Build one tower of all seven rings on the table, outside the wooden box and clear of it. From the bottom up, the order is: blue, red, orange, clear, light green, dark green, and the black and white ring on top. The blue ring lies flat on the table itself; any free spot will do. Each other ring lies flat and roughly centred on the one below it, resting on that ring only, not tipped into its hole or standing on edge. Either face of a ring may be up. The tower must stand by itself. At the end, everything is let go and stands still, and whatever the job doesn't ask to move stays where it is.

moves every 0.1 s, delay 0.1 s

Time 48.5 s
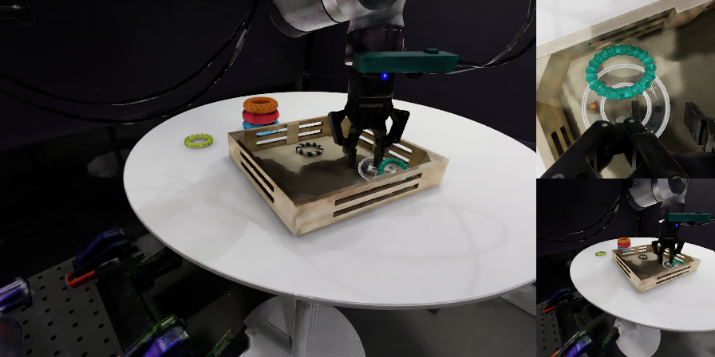C531 R543562360502595470400500492046e457441318

R503510499
R504508499
R504507500
R504505500
R504504500
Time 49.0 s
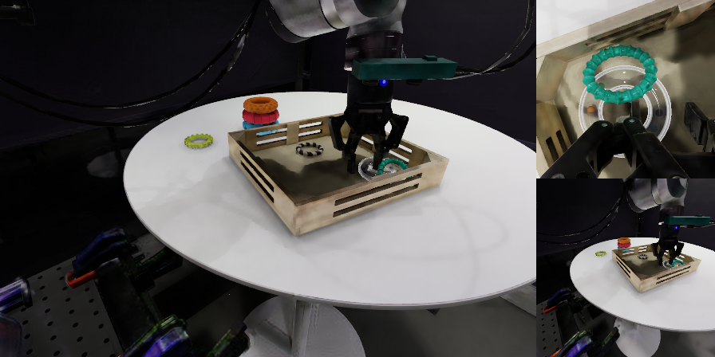C531 R543564360502595470400500492046e457442318

R504504500
R503504500
R503504501
R503503501
R503501501
R503500501
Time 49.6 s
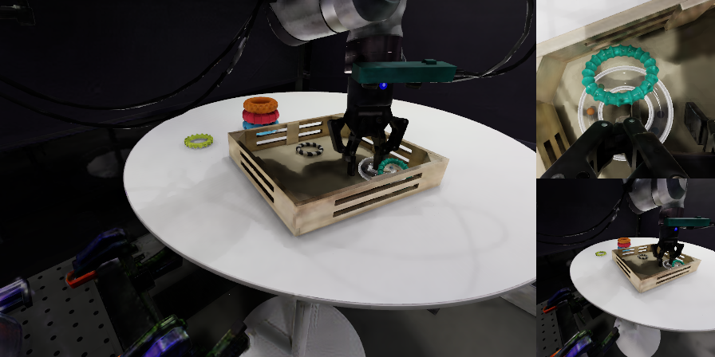C531 R543565359502595470400500493046e458442318

R503499501
R503499501
hold
hold
hold
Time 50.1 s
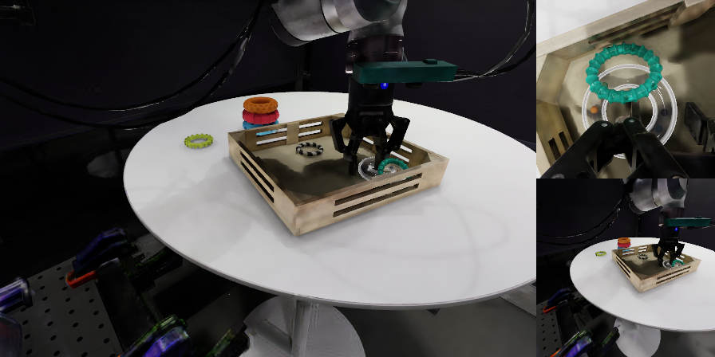C531 R544565360502595470400500493046e458443319

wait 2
R498499499
R498499499
R498499499
R498499499
R498499499499500501460
R498499500499500501460
R498499500499500501460
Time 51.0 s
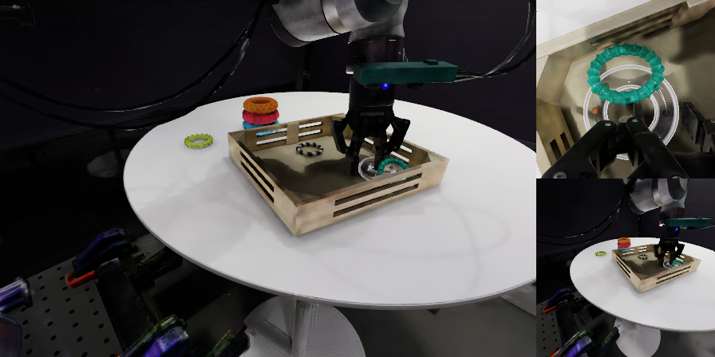C531 R544565360502595470400500493037e458443319

R499499500499500501468
R500499500500500500476
R501499500500500500476
R497499507500500500476
R492498514
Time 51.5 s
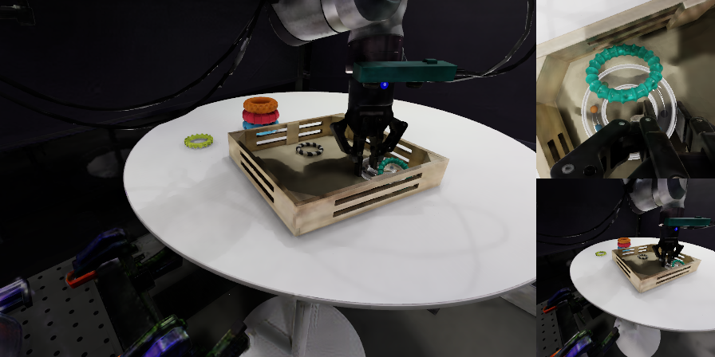C531 R544565360502595469400500493024e458443319

R487497521
R484496526
R482493529
R481490531
R474477536
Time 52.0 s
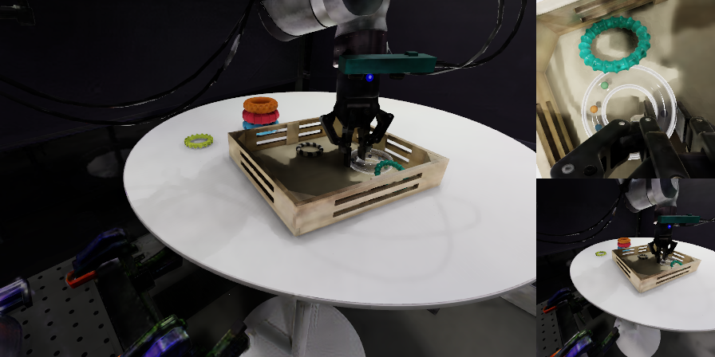C531 R539563367503595468400500492024e456443321

R467465540
R456458548
R446453552
R438457556
R435462557503501502490
